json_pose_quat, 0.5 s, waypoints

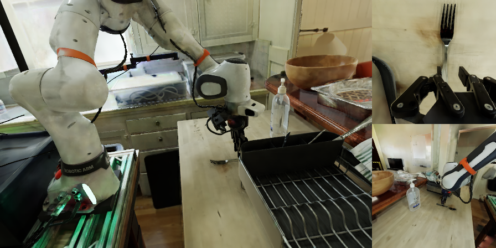R 504 113 38, 1 -1 -100, 1 100 -1, 36. Camera 280 -550 503, 5 90 -43, 99 -10 -11
{"arm": {"position": [0.504, 0.113, 0.038], "rotation": [0.007, 0.007, 1.000, -0.005], "gripper": 0.036}}

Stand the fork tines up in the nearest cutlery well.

{"arm": {"position": [0.416, 0.108, 0.044], "rotation": [0.077, 0.001, 0.997, -0.001]}}
